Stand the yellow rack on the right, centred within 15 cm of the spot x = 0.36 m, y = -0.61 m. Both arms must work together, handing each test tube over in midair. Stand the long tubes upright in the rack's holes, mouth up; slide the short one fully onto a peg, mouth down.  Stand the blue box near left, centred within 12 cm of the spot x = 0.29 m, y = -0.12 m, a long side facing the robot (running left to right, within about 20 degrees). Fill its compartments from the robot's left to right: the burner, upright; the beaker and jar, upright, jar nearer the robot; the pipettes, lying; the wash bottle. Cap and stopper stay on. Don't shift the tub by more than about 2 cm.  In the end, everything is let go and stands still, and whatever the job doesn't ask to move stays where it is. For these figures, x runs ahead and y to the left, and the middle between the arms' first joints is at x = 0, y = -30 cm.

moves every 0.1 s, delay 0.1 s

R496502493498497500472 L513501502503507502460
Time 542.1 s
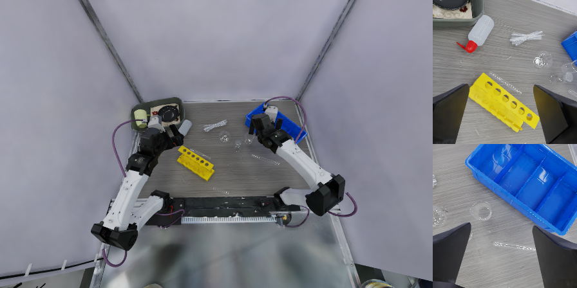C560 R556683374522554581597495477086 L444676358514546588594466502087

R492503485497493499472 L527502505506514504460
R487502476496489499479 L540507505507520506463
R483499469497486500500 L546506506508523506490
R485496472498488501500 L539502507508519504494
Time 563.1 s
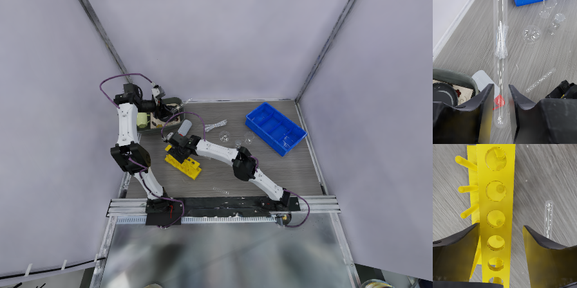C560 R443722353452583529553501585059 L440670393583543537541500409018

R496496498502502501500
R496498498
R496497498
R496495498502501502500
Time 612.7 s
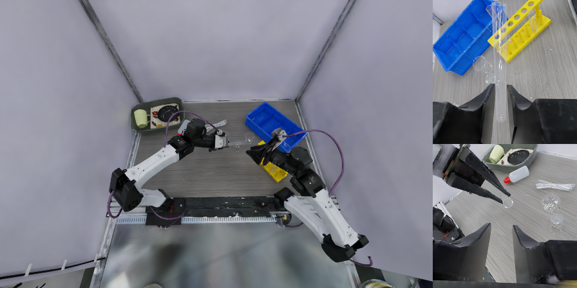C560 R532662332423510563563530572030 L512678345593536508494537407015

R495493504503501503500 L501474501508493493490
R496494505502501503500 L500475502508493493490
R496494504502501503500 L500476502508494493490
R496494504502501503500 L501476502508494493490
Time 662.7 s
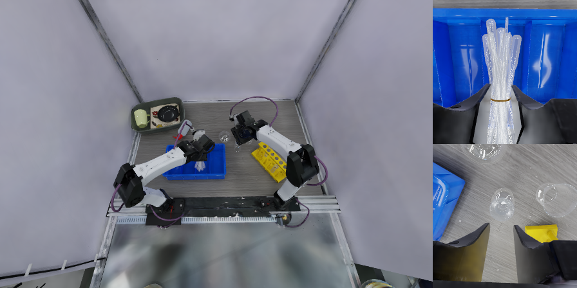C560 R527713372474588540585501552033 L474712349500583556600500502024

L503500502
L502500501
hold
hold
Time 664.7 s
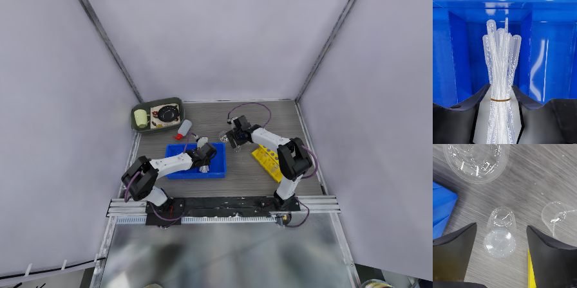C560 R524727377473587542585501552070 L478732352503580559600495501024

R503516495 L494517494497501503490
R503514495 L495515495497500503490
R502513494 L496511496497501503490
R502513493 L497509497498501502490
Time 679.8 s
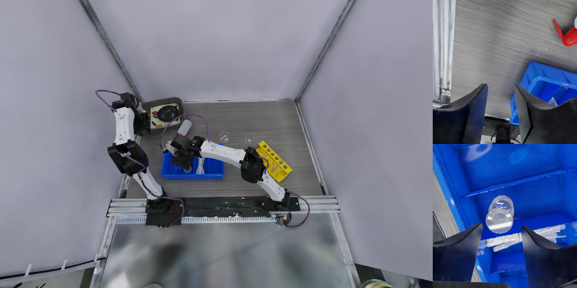C560 R452714340450586510524502597055 L397699379493596526595499531037

R525479542507514507500
R524485541507514507500
R530488542507515507500
R521484536508512508500
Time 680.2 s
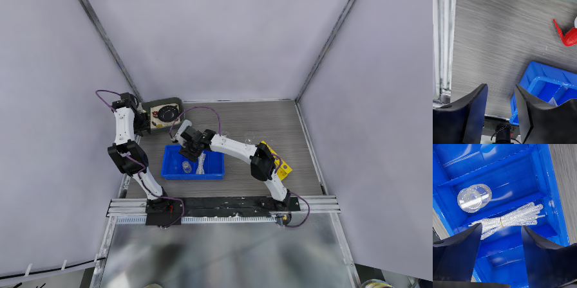C560 R462711348450585517535502594055 L397699379493596526595499531037

R521482543509514509500
R521484545510514510500
R526489548509515509500
R521491542509513508500
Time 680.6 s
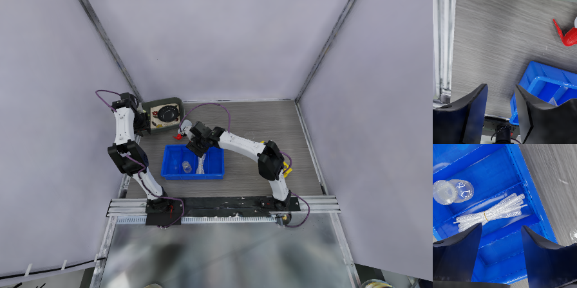C560 R470710356448582524545501590055 L397699379493596526595499531037

R521490543509514508500
R522491542510514508500
R528493544510515508500
R523492539509513508500
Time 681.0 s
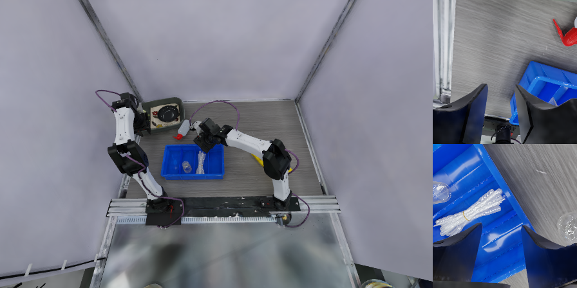C560 R478711364449580532554501584055 L397699379493596526595499531037

R526489543510514508500
R527487543511515509500
R531488544512516509500
R526487539511514508500
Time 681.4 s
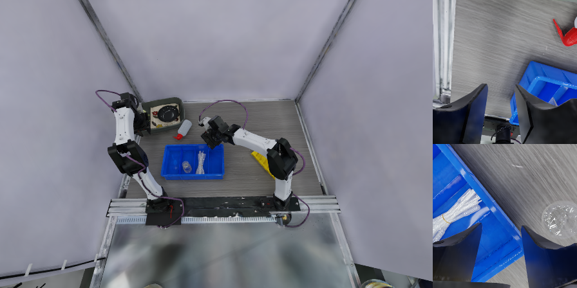C560 R487713372449577540563501578055 L397699379493596526595499531037

R527486540511514507500
R527487538511514507500
R530489536510514506500
R530489535509514506500
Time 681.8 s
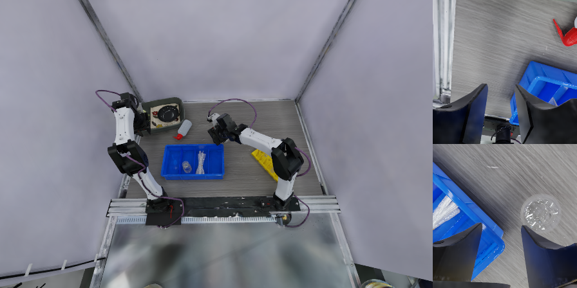C560 R496713379451573548571501571055 L397699379493596526595499531037

R522487531509511505500
R517488527509509504500
R515489523508508503500
R515491521508508503500
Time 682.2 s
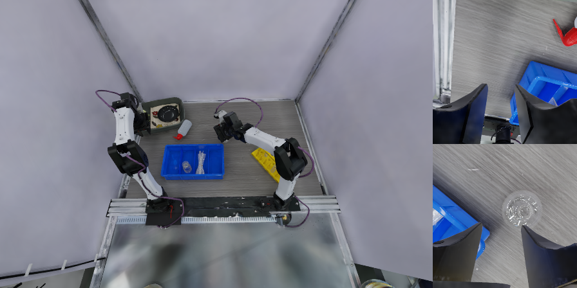C560 R502713384453571553576502565055 L397699379493596526595499531037

R516491521507508503500
R515490520507508502500
R514489520507507502500
R513489519507507502500
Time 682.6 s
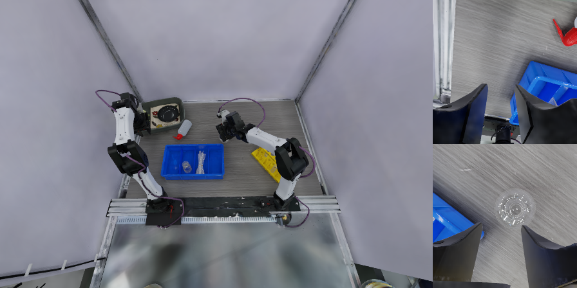C560 R505714385454570555578502562055 L397699379493596526595499531037

R514490519507507502500
R512490518507506502500
R509490516507506502500
R507489515507505502500
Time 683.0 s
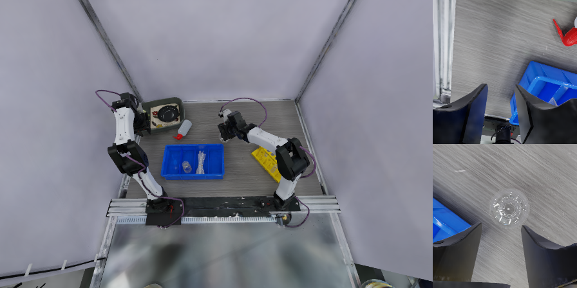C560 R507714387455569556580502560055 L397699379493596526595499531037

R506489514507505501500
R506489514506504501500
R506489514506504501500
R505490513506504501500
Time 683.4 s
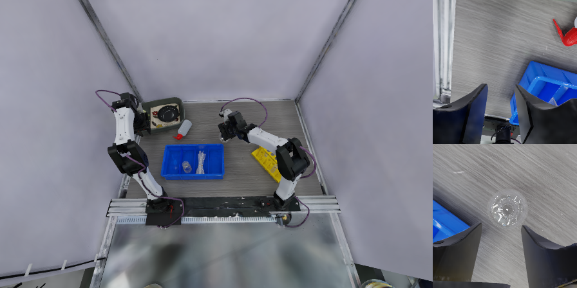C560 R508714387456569558580502560055 L397699379493596526595499531037

R504492510505503501500
R502495506503502501500
R500499502
R500502500
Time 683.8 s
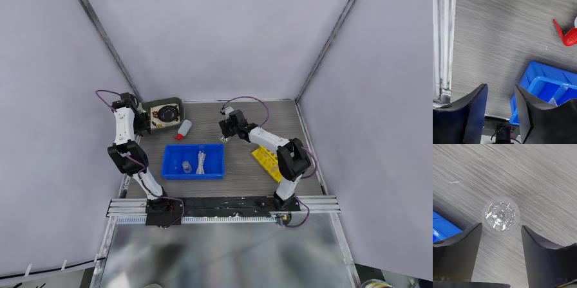C560 R509711391457565563582500557055 L397699379493596526595499531037

R500503498
R500503498
R500504498
R500503498
R500503498
R500502499
R500502499
R500502499
R500502499
R500502499
R500502499
R500502499
R500502499
R500502499
R494510503500499500500
R489516506
R485521509501499501500
R485521509
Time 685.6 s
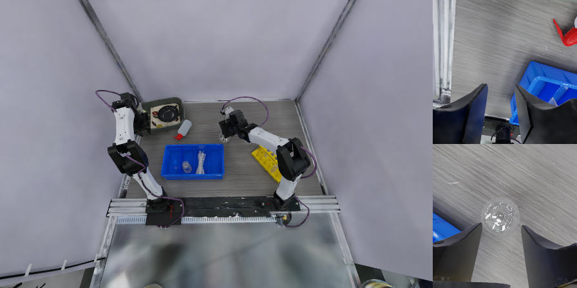C560 R509712391457565563582500557055 L397699379493596526595499531037

R488517509
R490512507503499501500
R491511506
R491513505
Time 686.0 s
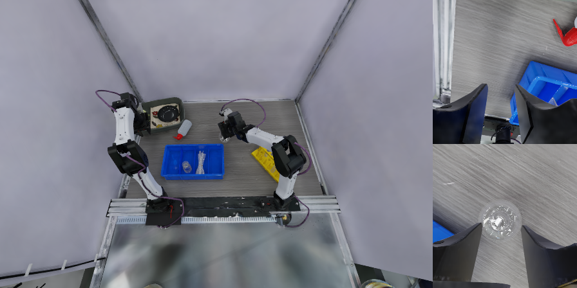C560 R507717393457565562583500556055 L397699379493596526595499531037

R492515503501499500500
R493515503
R493514503500499500500
R493512502
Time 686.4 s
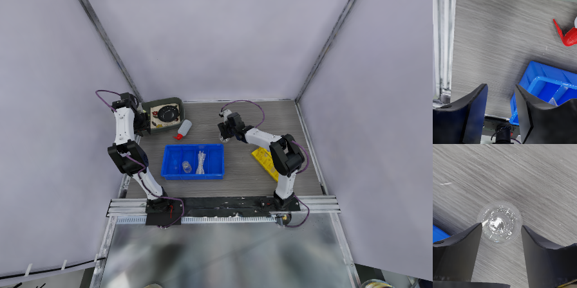C560 R507720393457566562583500556055 L397699379493596526595499531037

R493509502
R493506502
R493504502
R493505502
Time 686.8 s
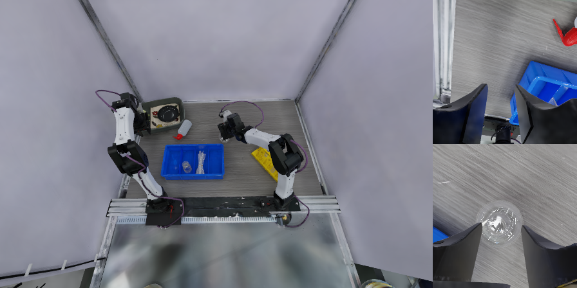C560 R507722393457566562583500556055 L397699379493596525595499531037

R493505502
R494504501
R495502500
R496499499
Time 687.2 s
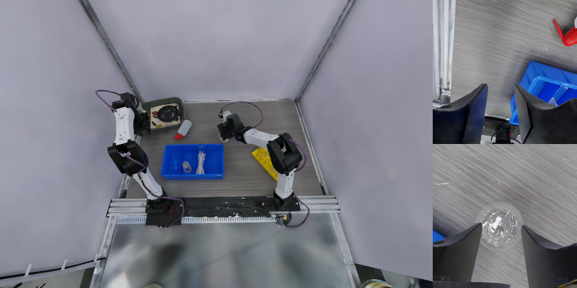C560 R506723394457566562582500557055 L397699379493596525595499531037

R498499500
hold
hold
hold
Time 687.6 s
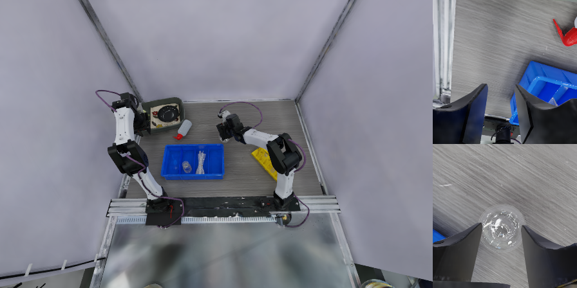C560 R505723394456565562582500557055 L397699379493596525595499531037

R501501500500500499460
R501500500500500499460
R501501500500500499460
R501500500500500499466
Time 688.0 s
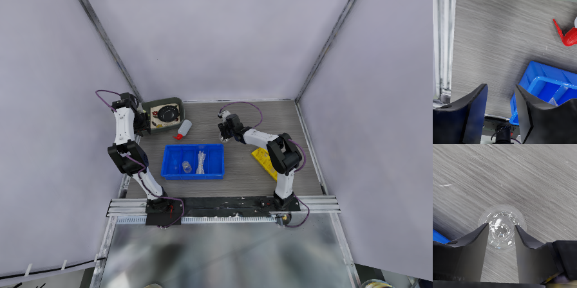C560 R505723394456565562582500557035 L397699379493596525595499531037

R501501500500500499466
R501501500500500499466
R502487495498498497490
R502472490496496494490
R487455487499490494490
R471438487503485495490
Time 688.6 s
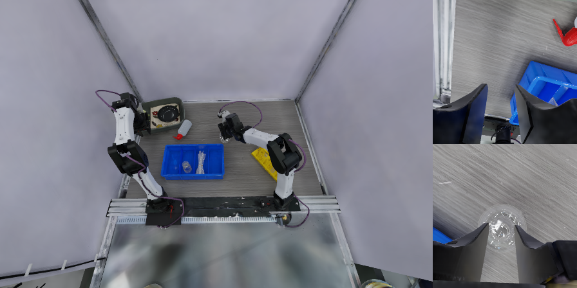C560 R505722393458568560581500558035 L397699379493596525595499531037

R452428486508482498490
R461439490508486500490
R459445489508487500490
R465461487505490500490
